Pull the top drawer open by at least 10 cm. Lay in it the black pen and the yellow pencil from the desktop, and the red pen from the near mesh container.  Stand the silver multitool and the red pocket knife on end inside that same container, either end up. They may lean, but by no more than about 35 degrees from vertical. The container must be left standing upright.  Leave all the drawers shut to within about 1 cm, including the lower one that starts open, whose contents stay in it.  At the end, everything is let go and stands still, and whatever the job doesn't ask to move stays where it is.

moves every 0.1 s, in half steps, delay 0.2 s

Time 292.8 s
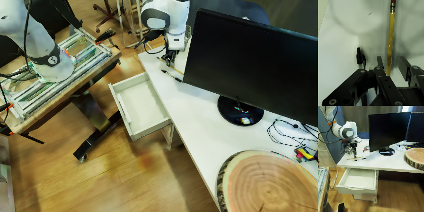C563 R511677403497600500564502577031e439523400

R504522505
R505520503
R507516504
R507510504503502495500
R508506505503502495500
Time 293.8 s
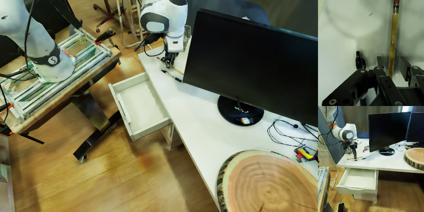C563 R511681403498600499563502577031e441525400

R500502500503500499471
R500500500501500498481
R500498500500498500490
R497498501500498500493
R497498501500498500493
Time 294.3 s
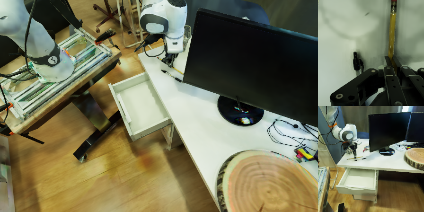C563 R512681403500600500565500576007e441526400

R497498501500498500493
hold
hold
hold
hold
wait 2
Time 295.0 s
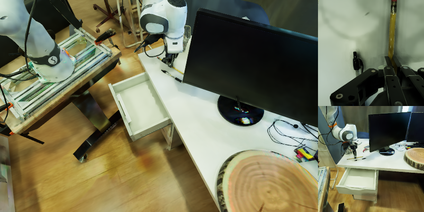C563 R512681403500600500564500576007e441526400

hold
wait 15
R502474501
R501450498
R480428487500498500493
R455414474501496503493
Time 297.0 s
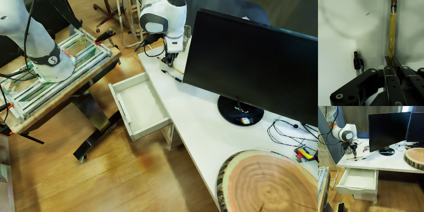C563 R512680403500600500564500577007e440524400

R429438459500494504493
R412468448500490504493
R404494443498488506493
R427506455500490504493
R434512455499492502493
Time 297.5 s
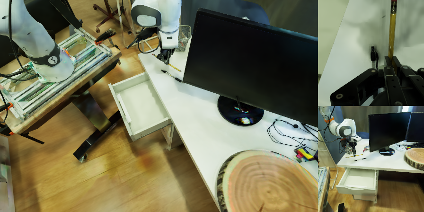C563 R504670398501600500563499578007e433516397

R436512455500490500493
R431514451501490498493
R446508463503492499493
R446508463503492499493
R443508463504492498493
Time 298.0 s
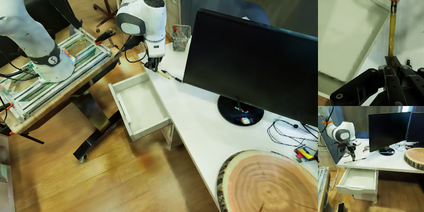C563 R490673388499600499559502581007e430513393

R434510458504492498493
R448506467504494498493
R447506464503494499493
R446508463503492499493
R439510458504492498493
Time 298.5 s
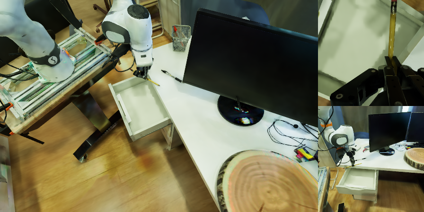C563 R478676380499600499555502583007e430512387

R452508467502494497493
R450510463502492497493
R448514462502492497493
R442518458503490499493
R455518466503492499493
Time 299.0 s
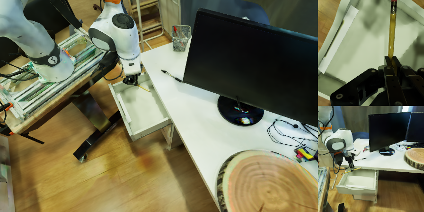C563 R466679372499600499552501585007e430512380

R481544478503486499493
R503572492503482499493
R513568501503484499493
R535582515504488500493
R557588527506490499493
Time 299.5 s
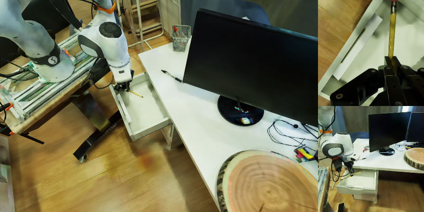C563 R457682366499600498546502589007e433514373

R574594536504492498493
R564580529504494498493
R549590524
R535594515
R527596513
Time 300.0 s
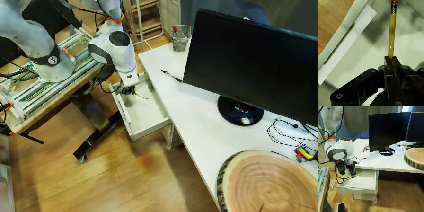C563 R462693369499600499541501591007e443525372

R524584511
R523576512
R523568512
R523562512
R521552511
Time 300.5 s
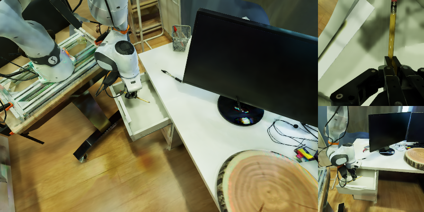C563 R463704369499600498541502591007e451536372

R520548510
R520544510
R520544510
R518544509
R517544511
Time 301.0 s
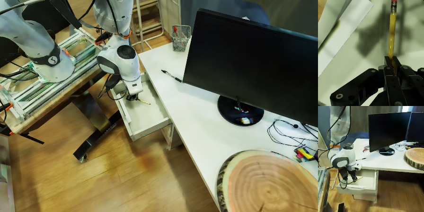C563 R464710369499600498541502591007e454542371

R517540511
R515534510
R515528510
R516524508
R518522509
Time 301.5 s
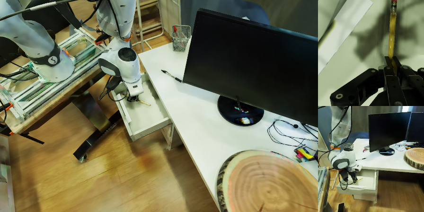C563 R464713369499600498541502591007e455545371

R518522509
R513520509
R507516507503502499525
R503510507503502499525
R501502506502502501524
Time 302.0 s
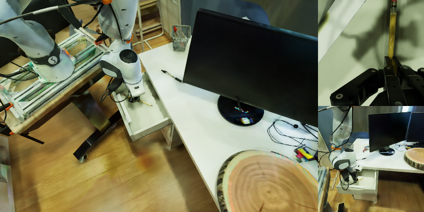C563 R466715370499600499540501592008e456547370

R501498506500502500515
R501494503500502500506
R499494502
R498494499
R498494499
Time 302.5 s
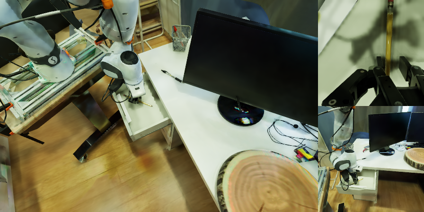C563 R466716370500600500541500591032e456548369

R498494499
R498494499
R498494499
R498494499
R498494499
R498494499
R496496500
R496496500
R496498500
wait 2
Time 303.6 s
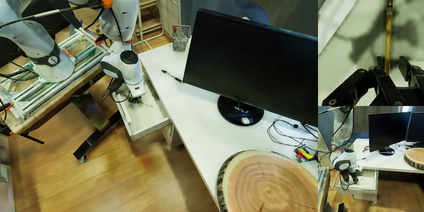C563 R466716370500600500541500591032e456548369

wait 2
R500470500
R500440500
R508400503
R514368504498502499500
R531352511498508499500
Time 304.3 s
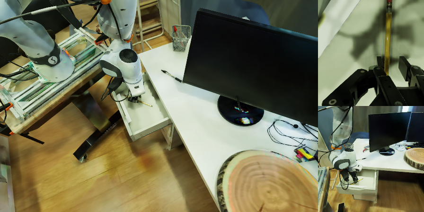C563 R467712370500600500541500591032e454544370

R542344515497512498500
R557350522496514495500
R565356528496514495500
R579372536497516493500
R588386540497516493500
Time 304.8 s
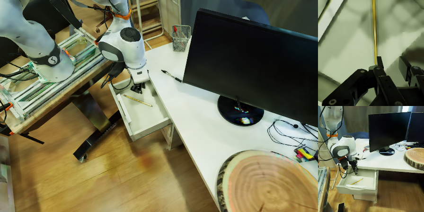C563 R476689372503600498545501589032e441522379

R591414539499516494500
R594438539498514496500
R594458532498512496500
R594472524497510498500
R587480520497508498500
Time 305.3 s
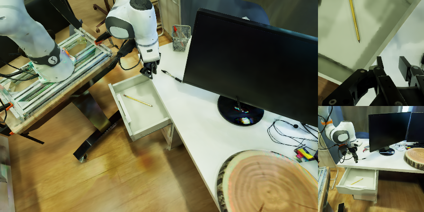C563 R491669380508600495554500584032e427510391

R580488513497506498500
R570496509496504500500
R557504503494502501500
R549508501494502501500
R545510500494502501500
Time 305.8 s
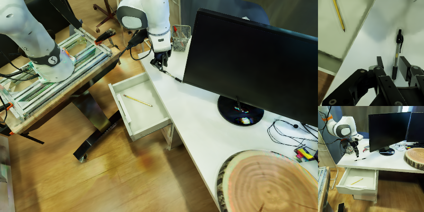C563 R503663385510599495558498581032e426510395

R542510498
R539510499
R539510499494500501500
R539508499
R538510500
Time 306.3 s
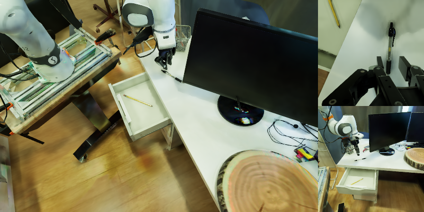C563 R507662386511599494560498580032e427511397

R533512497
R527514496
R521514492
R520514491
R520514491
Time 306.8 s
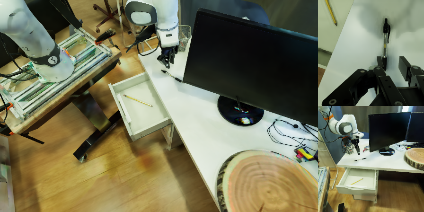C563 R510661387511599494561498580032e427512398

R519514493
R518512495
R512510496
R507506497
hold
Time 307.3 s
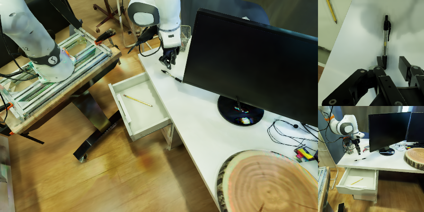C563 R512662387510599492560500580032e429513399

hold
R497496501
R497496501
R497496501
R496496502
R496496502
R496496502
R496496502
R496496502
R500520500
R505544496501498498500
R508562495
R513572491
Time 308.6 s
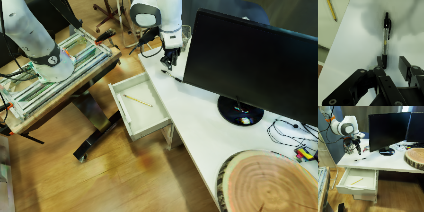C563 R512664386510599492560501580032e430515400

R519570489499496497500
R523564491500494496500
R523556493500494496500
R522548495500496496500
R519536496
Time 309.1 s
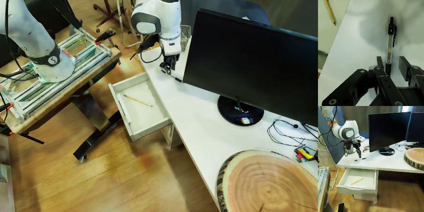C563 R512672386509599491560502580032e435519400

R518534497
R515534498
R515536498
R515538495
R515534495
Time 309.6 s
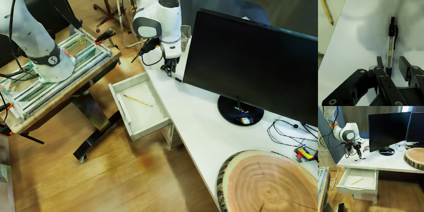C563 R512676386509599491559502580032e438522400

R515530495
R515524495
R514520497502496497500
R514518497502496497500
R512518496
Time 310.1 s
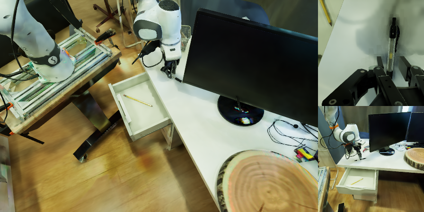C563 R513678386509599491559502580032e440524400

R510516495
R507512497501498498468
R503508499501498498468
R502502501501500498471
R501498503500500500481
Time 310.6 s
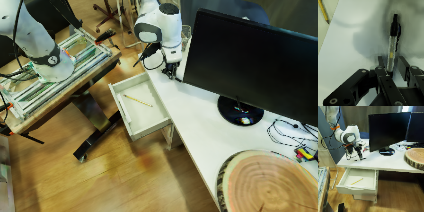C563 R514681385510599492558500581024e441526399

R499496502500500500489
R499496502500500500490
R497496501500500500490
R497496501
R497496501
R497496501
R497496501
R497496501
R497496501
R497496501
R497496501
R497496501
R497496501
R497496501
R496498500
R496498500
R494500498
R496500500
hold
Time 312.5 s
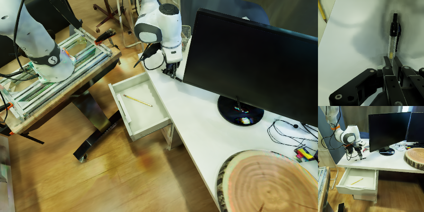C563 R515681385511599492558500581010e442526399

hold
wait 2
R501474498
R501448498
R477422488
R450406482
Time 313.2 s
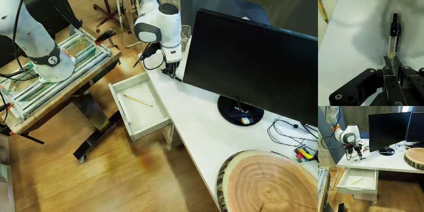C563 R515680385512599492558500581010e440525399

R421428471
R403454466
R393478463
R419490467
R426498464
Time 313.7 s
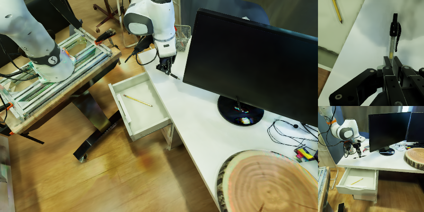C563 R506668381511599492559500581010e432515397

R429502459
R425506454
R441504462
R449514460
R455526459
